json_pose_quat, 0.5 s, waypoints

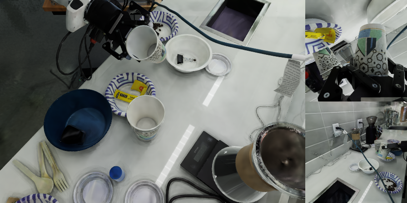R 596 233 142, 49 81 -32, -64 58 51, 79. Camera 959 240 540, -46 1 -89, 1 100 0
{"arm": {"position": [0.596, 0.233, 0.142], "rotation": [0.410, -0.186, 0.790, 0.417], "gripper": 0.079}}

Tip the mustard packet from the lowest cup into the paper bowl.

{"arm": {"position": [0.550, 0.214, 0.129], "rotation": [0.458, -0.344, 0.763, 0.301], "gripper": 0.080}}
